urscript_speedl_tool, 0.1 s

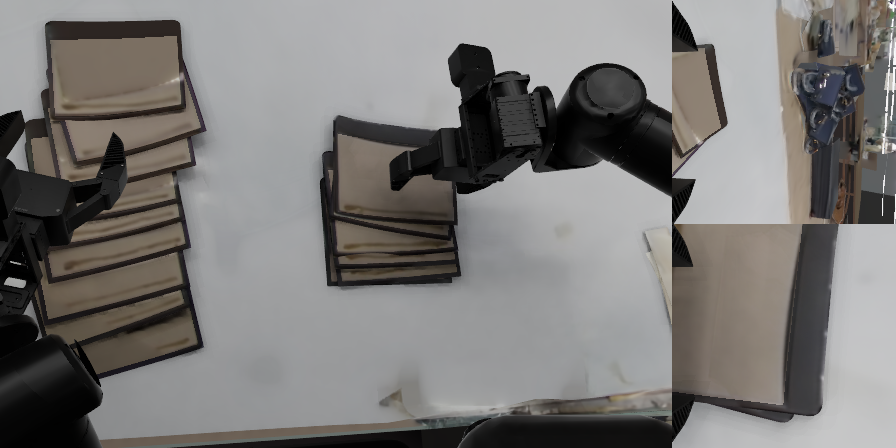R 285 822 320, -13 99 -2, 99 13 6, 94. L -161 667 311, 18 29 94, 98 -3 -18, 94. Camera 863, 18 94 30, 98 -19 0

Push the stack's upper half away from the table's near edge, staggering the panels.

speedl(in_tool([0.062, 0.033, -0.010, 0.07, 0.08, 0.05]), a=5) # right
rq_move(0) # right
speedl(in_tool([0.000, 0.000, 0.000, 0.00, 0.00, 0.00]), a=5) # left
rq_move(0) # left
